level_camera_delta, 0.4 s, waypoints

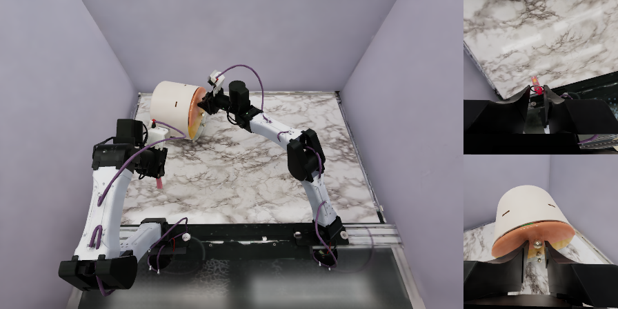R -120 626 610, -87 7 48, 49 1 87, 33. L -256 648 305, 13 89 43, 96 0 -29, 30. Camera 852, 0 87 49, 100 0 0

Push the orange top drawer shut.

R496500502500500500501 L500499500500500500485
